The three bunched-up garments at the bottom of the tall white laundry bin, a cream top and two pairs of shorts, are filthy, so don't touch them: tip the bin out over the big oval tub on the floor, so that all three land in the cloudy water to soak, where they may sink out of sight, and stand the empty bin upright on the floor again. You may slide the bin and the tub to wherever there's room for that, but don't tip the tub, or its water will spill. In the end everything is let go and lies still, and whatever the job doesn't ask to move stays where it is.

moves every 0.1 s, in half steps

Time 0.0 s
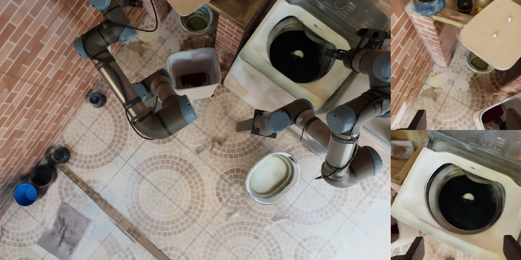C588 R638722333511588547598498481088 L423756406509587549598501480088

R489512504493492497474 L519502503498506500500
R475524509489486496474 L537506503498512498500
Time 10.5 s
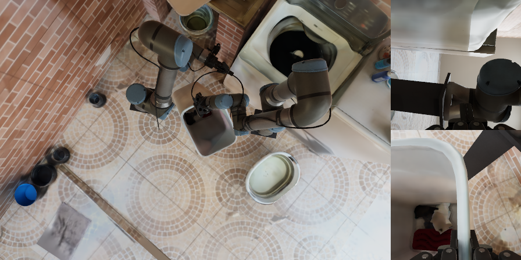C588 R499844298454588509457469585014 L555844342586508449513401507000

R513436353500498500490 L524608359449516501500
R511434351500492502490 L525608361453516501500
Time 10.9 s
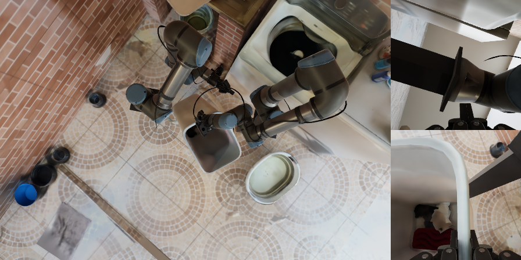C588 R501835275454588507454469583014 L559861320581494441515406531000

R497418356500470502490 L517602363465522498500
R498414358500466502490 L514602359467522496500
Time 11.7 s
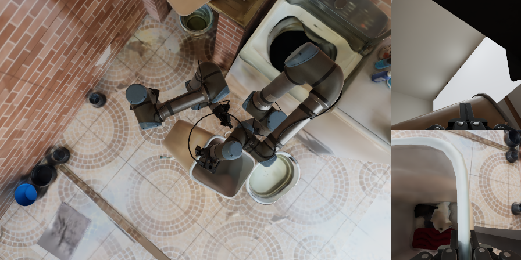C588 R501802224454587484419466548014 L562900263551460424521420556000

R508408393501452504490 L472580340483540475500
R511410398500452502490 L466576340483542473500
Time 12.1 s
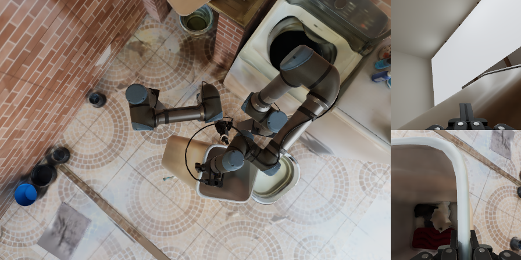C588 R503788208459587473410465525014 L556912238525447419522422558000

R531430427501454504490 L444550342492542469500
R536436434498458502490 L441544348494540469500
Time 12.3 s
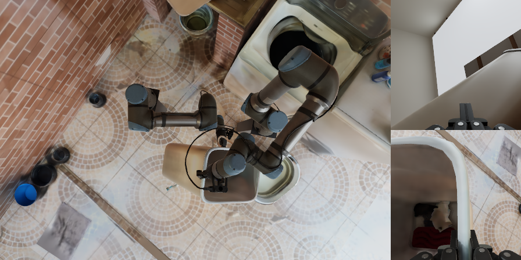C588 R505782201462587468407464511014 L551917223509443419522421558000

R539450446498464502490 L444530366498534468500
R536456453498470502490 L445524382498530470500
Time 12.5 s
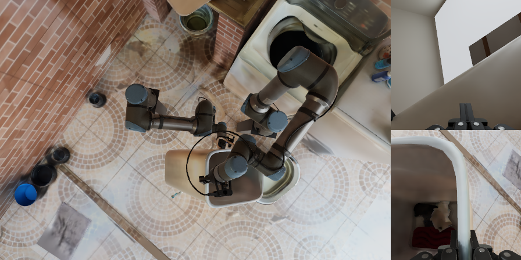C588 R510777195467587462407464498014 L545920207490442419520419555000

R528464466498476502490 L454514409500522476500
R525468473498480502490 L459512424499518482500
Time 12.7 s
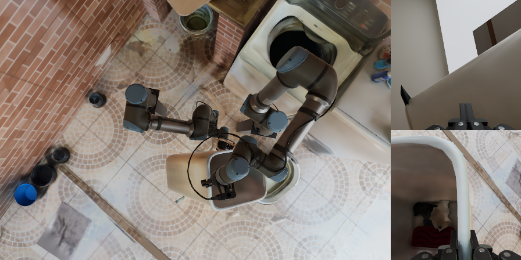C588 R513774192470586460407463491014 L541922199480443420517418554000

R514480485498488502490 L478504459500508490500
R507486493 L489502484
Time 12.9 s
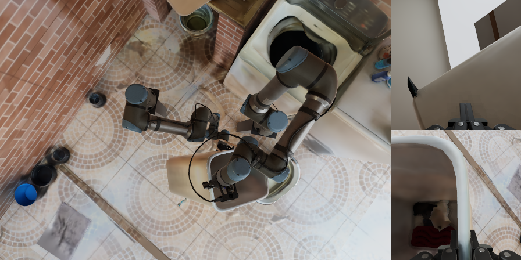C588 R514773191471586459408463488014 L539922195476444421516417554000

R500492498
R500492498 L502498502
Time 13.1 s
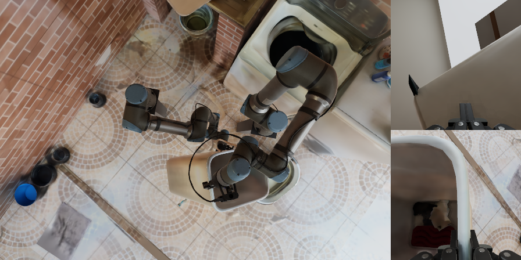C588 R514773191471586459408463488014 L538922195476444421516417554000

R500492498 L504498501
R500492498 L504498501
R500494498
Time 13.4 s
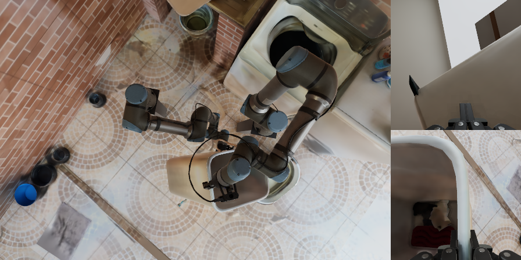C588 R514773191471586459408463488014 L539922195476444421516417554000

R500496498
hold
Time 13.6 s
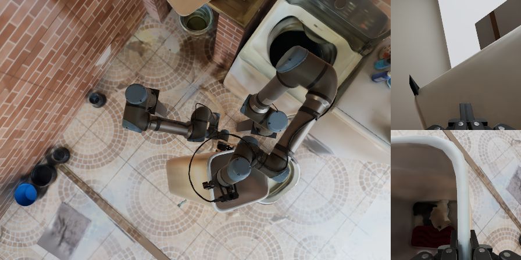C588 R514772191470586458408462488014 L539922195476444421516417554000

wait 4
R516506489500502502490 L493504487499504506500
R533512480501502506490 L487508474499508514500
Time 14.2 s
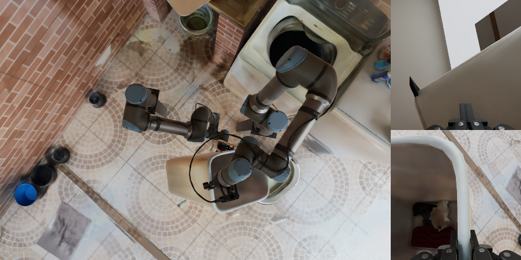C588 R515772190469586458408462488014 L539922194476443421518418554000

R557524465500504510490 L475514454500512522500
R566528459498504513490 L469520445501514526500
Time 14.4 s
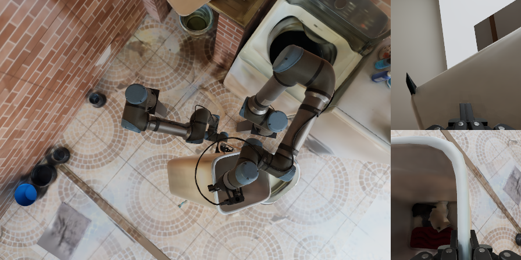C588 R519774188467585459409459489014 L538923192477442422523419553000

R583536446497504517490 L462528430500516535500
R592540440498502521490 L461532424501518540500
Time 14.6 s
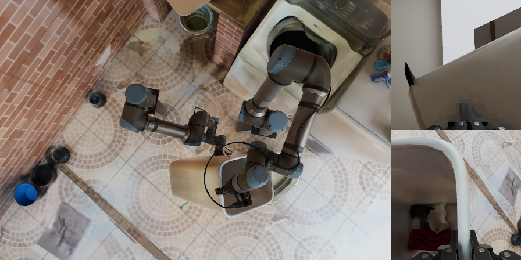C588 R526776183463583458411455491014 L535925186479440423534421552000

R609550431497502527490 L454540415503520546500
R618556425497502529490 L453542411503520550500
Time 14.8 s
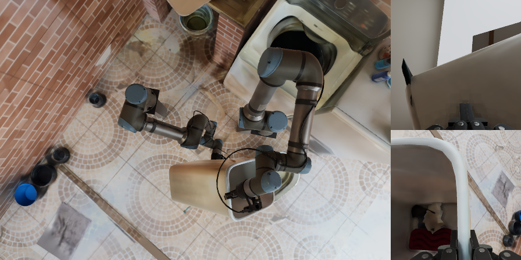C588 R538781175454578458416446492014 L531929176484438423551429548000

R626566425498502533490 L448544410504518552500
R625572428498500533490 L449540414504518552500
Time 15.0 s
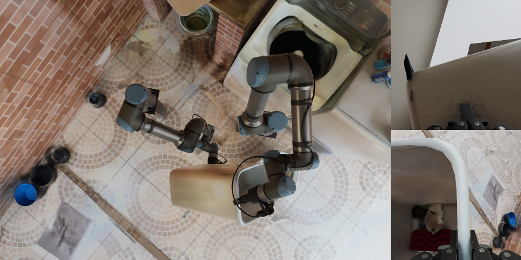C588 R550787168446572457422438493014 L527933168491437423565438544000

R624580436498500535490 L448538418503516548500
R623584440498498533490 L452532419501514547500
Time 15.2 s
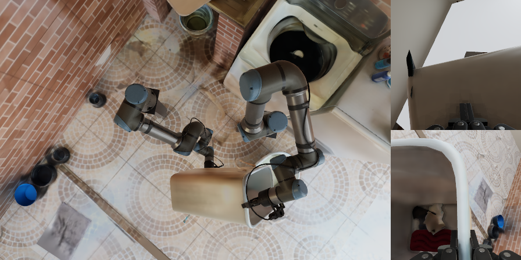C588 R558792163440567456427432494014 L523935162495436423574446540000

R623590448498498535490 L453530423500510545500
R621596453498496535490 L453526425498510545500
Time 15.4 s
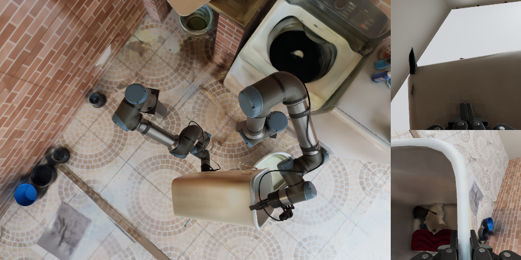C588 R569799158434561455435424494014 L520938155502436423582457538000

R621602461497496537490 L454520429498508541500
R618604466497494537490 L456516429497508539500
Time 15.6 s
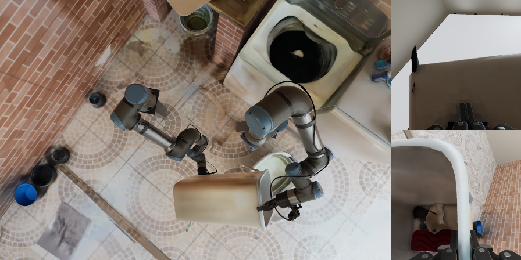C588 R583810153427550453446416494014 L515940147510437423589471535000

R615610474497494537490 L459512432499504537500
R611612475497492537490 L463506432498504535500
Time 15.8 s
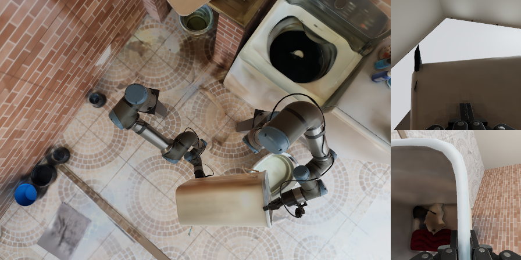C588 R594820151423541451456410494014 L511942141516438423592482534000

R608616482494492536490 L467500433498500533500
R605620484494492536490 L469498435497500529500
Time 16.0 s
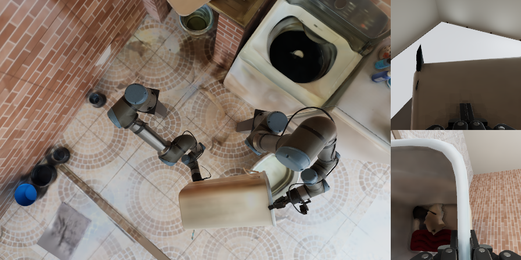C588 R604831149420531449466406495014 L509942135523440424594492534000

R600620491494492536490 L476492435497498527500
R594622492496492535490 L478490439499496525500
